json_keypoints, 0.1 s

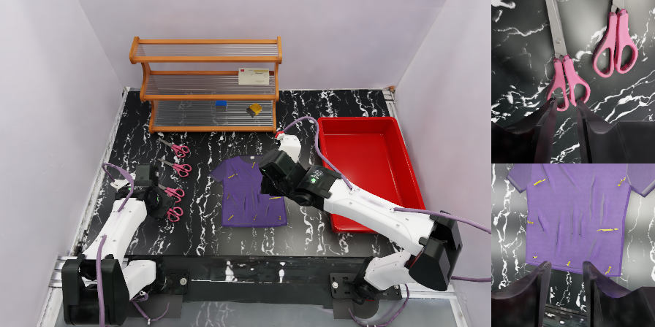R 247 -22 185, 64 24 -73, 10 -97 -23, 33. L 213 303 49, 34 14 -93, 81 -55 21, 21. Camera -142 32 947, 51 2 -86, 2 -100 -1
{"right": {"points": [169.6, -51.1, 272.5, 244.4, 3.2, 191.4, 249.7, -48.1, 179.2]}, "left": {"points": [172.0, 286.2, 160.7, 229.5, 292.0, 53.6, 196.6, 314.3, 44.9]}}

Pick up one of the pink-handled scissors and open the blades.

{"right": {"points": [169.7, -51.1, 272.5, 244.6, 2.5, 191.3, 249.7, -47.6, 179.4]}, "left": {"points": [168.1, 285.5, 160.9, 224.1, 290.8, 53.0, 191.7, 313.3, 44.8]}}
